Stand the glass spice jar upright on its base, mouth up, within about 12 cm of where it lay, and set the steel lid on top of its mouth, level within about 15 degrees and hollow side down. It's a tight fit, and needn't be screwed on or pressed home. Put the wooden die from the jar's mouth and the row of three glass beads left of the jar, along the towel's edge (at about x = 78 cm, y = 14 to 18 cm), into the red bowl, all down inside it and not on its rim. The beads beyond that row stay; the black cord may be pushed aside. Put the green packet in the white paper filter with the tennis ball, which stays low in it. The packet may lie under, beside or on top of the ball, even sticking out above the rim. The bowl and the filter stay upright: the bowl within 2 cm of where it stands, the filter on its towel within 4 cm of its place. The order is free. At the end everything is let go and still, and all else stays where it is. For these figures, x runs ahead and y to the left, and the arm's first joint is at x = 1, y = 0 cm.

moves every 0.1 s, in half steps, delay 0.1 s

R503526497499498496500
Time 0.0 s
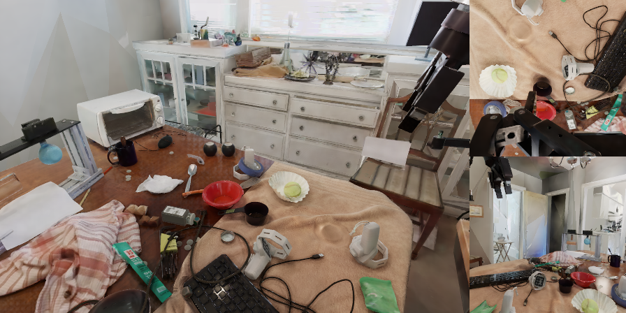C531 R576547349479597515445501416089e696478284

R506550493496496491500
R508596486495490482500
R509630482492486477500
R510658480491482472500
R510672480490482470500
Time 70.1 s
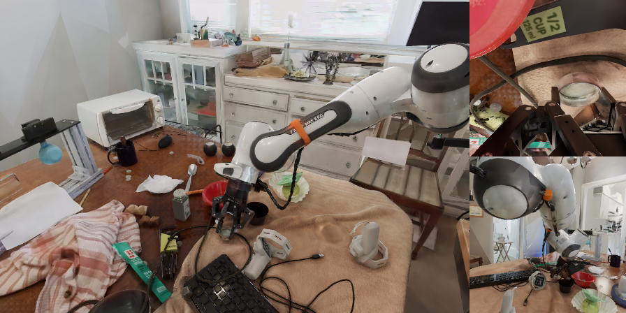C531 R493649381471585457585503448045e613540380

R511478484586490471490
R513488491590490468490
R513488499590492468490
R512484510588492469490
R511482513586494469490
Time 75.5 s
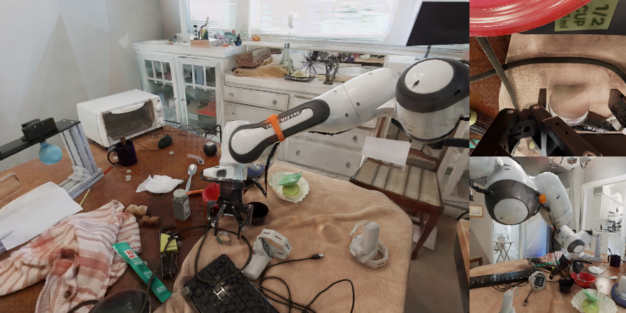C531 R495652379490583445597496477069e602546372

R484490504497494510500
R486488504498494508500
R490488505498492506500
R493492504498494506500
R495498503
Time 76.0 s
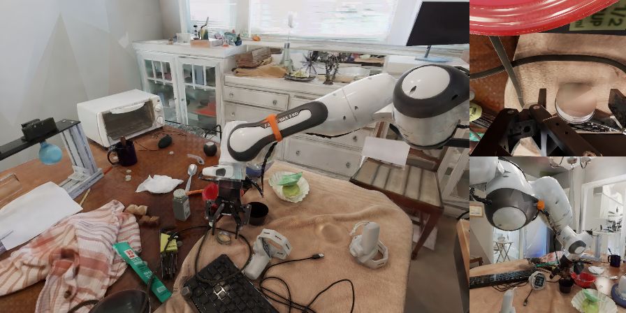C531 R493651379488581443598499478069e601549371

hold
hold
hold
hold
hold
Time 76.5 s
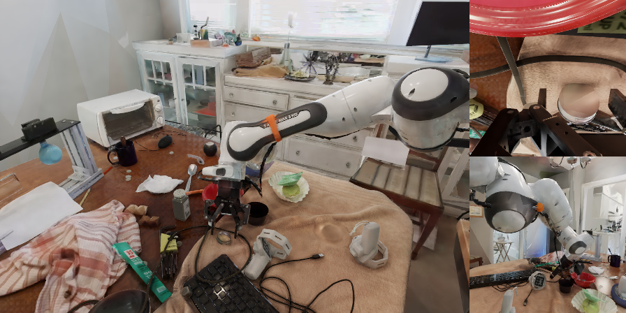C531 R493651379488581442598500479069e601550371

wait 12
R502498501501500498460
R502498501501500498460
R502498501501500498460
R502498501502500499460
R502500501502500499460
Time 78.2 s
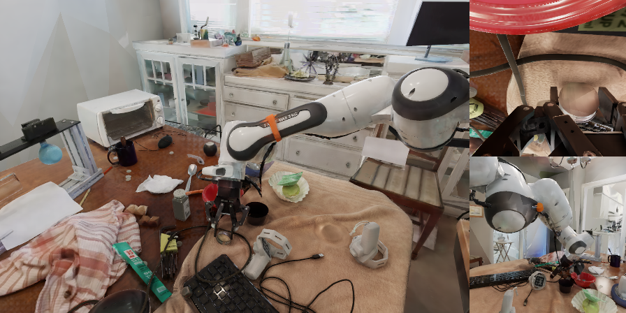C531 R493651379488580442598500480045e601550371

R502500501501500498460
R502502501501500498460
R502502501501500498460
hold
hold
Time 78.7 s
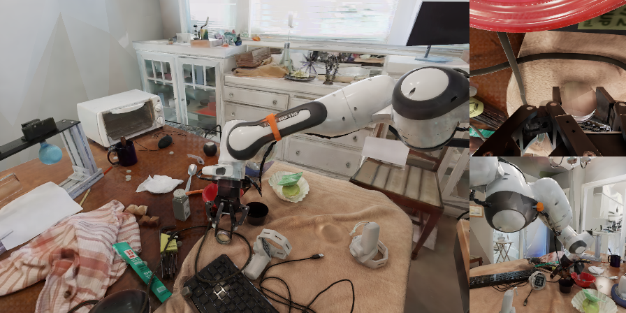C531 R493651379488581442598500480043e601549371

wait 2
R499476502
R499450502
R492434506518502503490
R487426509529504506490
R481436515551504511490
R482448518565506513490
R481460522580506517490
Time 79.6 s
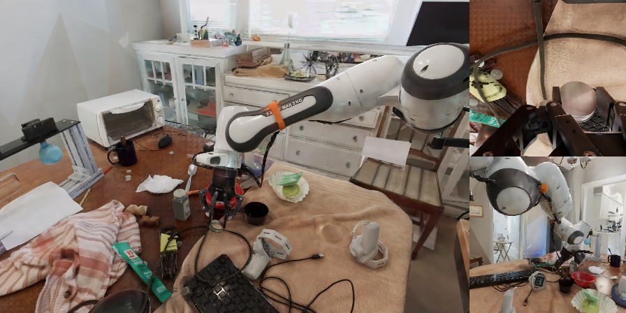C531 R487641382483588456597507477042e602537371

R481464522589508517490
R482464518584508518490
R482460513579506516490
R482458511570506516490
R480458511564504516490e445428386
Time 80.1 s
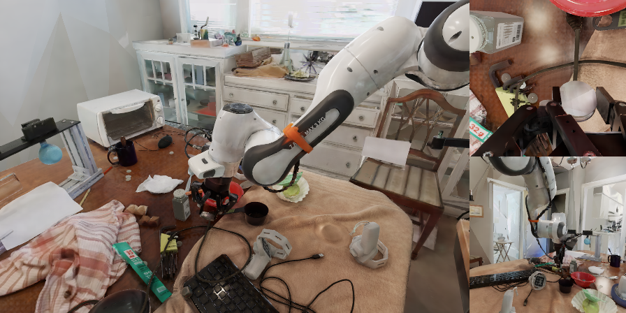C531 R481636389473596508594528481042e598518362

R479462508558504517490
R476468503553502517490
R473472499551502517490
R472480496551502517490
R466482496558502517490
